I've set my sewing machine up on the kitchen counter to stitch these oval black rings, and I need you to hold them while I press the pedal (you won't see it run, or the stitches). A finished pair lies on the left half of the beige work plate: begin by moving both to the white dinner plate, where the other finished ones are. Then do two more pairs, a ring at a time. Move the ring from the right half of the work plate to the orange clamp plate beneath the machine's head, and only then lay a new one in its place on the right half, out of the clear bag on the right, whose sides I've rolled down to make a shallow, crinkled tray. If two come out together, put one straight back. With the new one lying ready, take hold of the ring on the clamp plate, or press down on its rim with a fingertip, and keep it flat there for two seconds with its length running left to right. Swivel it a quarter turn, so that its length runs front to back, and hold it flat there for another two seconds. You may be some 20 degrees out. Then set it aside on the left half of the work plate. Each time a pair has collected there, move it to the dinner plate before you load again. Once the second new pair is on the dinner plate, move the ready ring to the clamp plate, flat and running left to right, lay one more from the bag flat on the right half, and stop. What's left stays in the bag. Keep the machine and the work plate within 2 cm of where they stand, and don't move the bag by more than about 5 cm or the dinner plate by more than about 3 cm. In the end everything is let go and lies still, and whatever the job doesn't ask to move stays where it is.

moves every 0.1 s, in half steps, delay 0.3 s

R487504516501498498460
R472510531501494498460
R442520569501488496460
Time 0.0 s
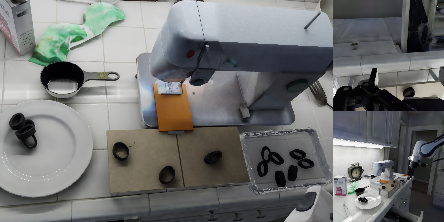C560 R556638262487598515402489485089e570526143

R417528603502482494470
R395536634503478493481
R385544652503476490492
R382550659503476490500
R384550663502476488500
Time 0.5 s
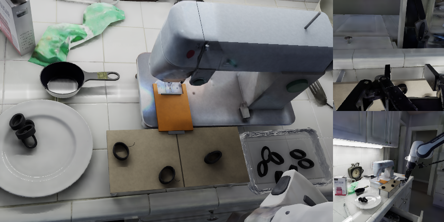C560 R549639268488598515403491479050e568527151

R394548656503480490500
R401546649503482490500
R425540619502486491500
R445534594501492493500
R469528560499496494500
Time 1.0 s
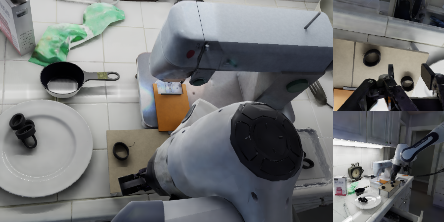C560 R529646290490598515407496464046e560532175

R485522537
R495512522
R500502513
R500496510
R499496507
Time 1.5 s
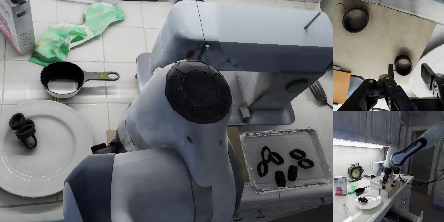C560 R518654305491598516409499458046e554541190

R501496506
R501498506
R499498504
hold
hold
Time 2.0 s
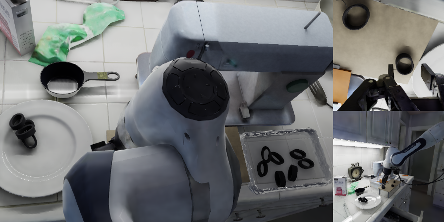C560 R518654306491598516410499457046e554542191

hold
hold
hold
hold
hold
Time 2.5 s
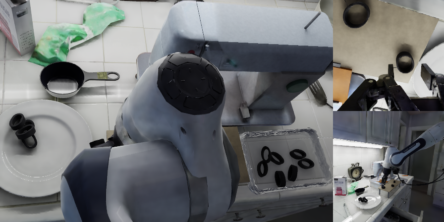C560 R518654306493598516409500458046e554542191

R500510500500482500500
R499520502500464500500
R500526503500466500500
R503528505499476502500
R502522507500486503500
R501514508502490504500
R499506507502492504500
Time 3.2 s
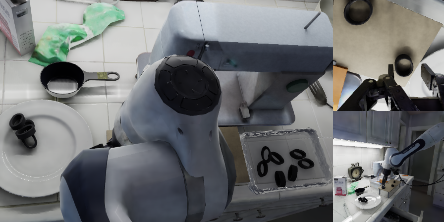C560 R518656306492599514414501449046e554543192

R499502507502494504500
R499500507503494503500
R499500507502494504500
R498500506502494504460
R499502504502496504460
R499502504502498504460
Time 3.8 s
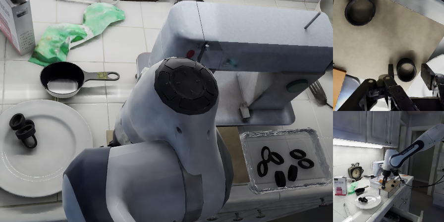C560 R518659306492599513415501447046e554544194

R497502503502500504468
R496502502502500501473
R496500499502500501473
R497500497502500501473
hold
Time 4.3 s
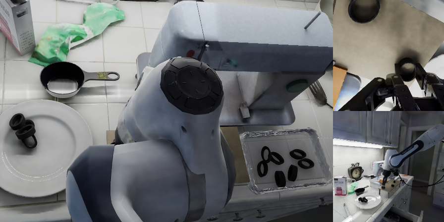C560 R518659307491599514417500445027e554544194

R501502496
R502502494
R502502494
R502502494
R502500494
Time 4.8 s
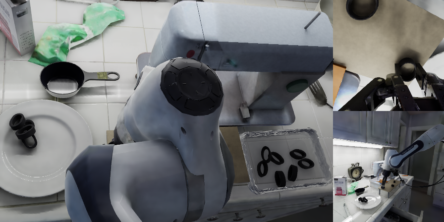C560 R518659307490598514417500445027e554545194

R502500494
R502500494
R502502494
R502502494
R502502494
R502502494
R502502494
R502482494
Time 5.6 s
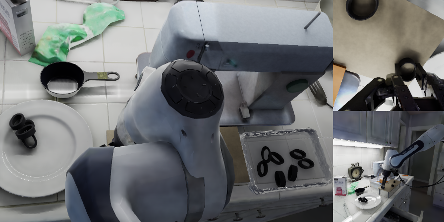C560 R518659307490598515417500445027e554544194

R502462494
R488450498
R473440504
R425444519498496499490
R380452531498494499490
R348484545498494499490
R334520556500496497490
R367572560500496497490
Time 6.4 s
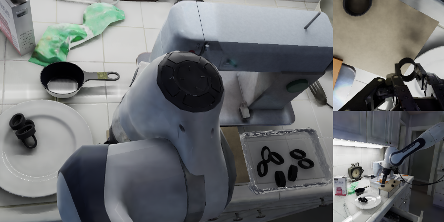C560 R513653306489598514418499443027e553544193

R405610560
R446606557501500496490
R468588556504502495490
R479552552505504497490
R481524546507504498490
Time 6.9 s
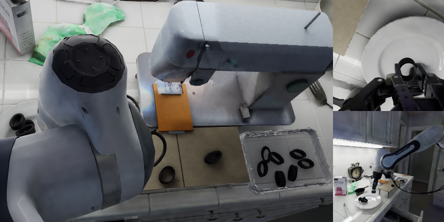C560 R488661307487599511422497437027e545552199

R483506540507504498490
R485498537507504498490
R488498534507504498490
R489498532507504498490
R489500532505504497490
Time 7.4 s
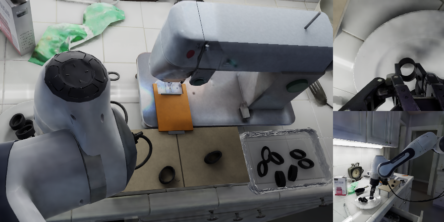C560 R486672310488599510423497437027e542559205

R490502531505504497490
R490500531505504497514
R490500531505504497510
R490498531507504498510
R489496532507504498500
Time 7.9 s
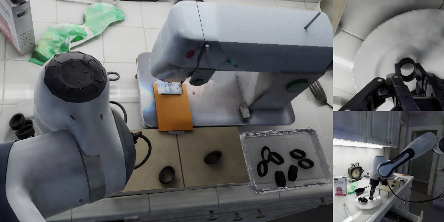C560 R486673310488599510423497437027e542560205

R490496531507504498500
R490496531505504497500
R491496527505504497500
R491496521
R496498512
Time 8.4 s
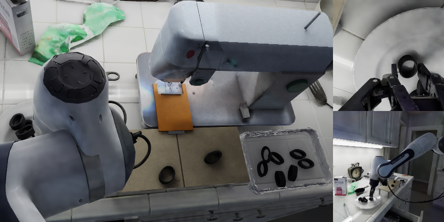C560 R486673311488599511423498437036e541560206

R499498504
hold
R503498497
R504498495
R504498495
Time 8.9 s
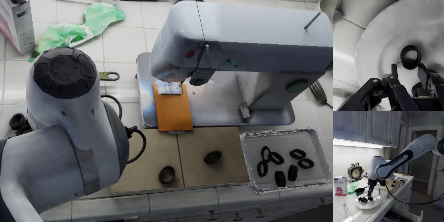C560 R484673314489598514422500438036e540563207

R504498495
R504498495
R504498495
R503498497
R503498497
R501496498
R501476498
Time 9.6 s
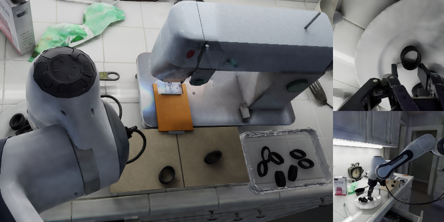C560 R484673314489599513422500438036e540562207

R501456498
R508440496500500500516
R515432491500498500516
R535410485500494500513
R554392477499490502500
R598404461499486502500
R631422443499484502500
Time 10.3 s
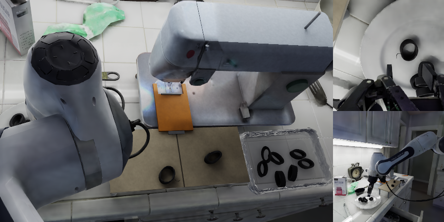C560 R485665315490599514422500438051e542559205

R654460427497482503500
R662486415496480505500
R660502410498480506500
R654508414501480508500
R638508421504482508500
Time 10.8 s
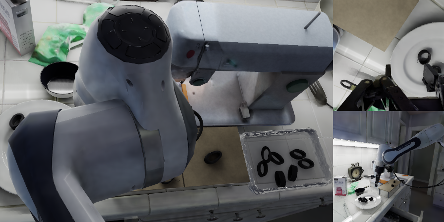C560 R506650312492599513425502434053e550548197

R623506427504484508500
R591508442505486507500
R562512455505490507500
R528516471508492506500
R507518482508494506500
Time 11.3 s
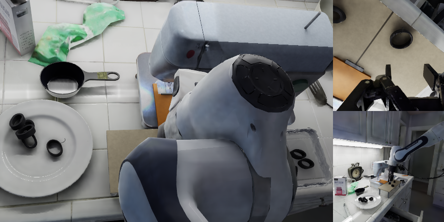C560 R535651301490599509431500428053e561539187

R496514489508494506500
R493506492505496507500
R494502495505496507500
R493498497505496507500
R494498498505496507500
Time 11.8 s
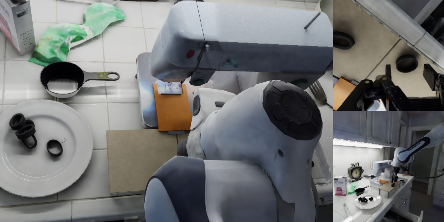C560 R542654296490599509432500426053e563537184

R494498498505496507500
R495498496506496505500
R498498496505498504500
R501498496
hold
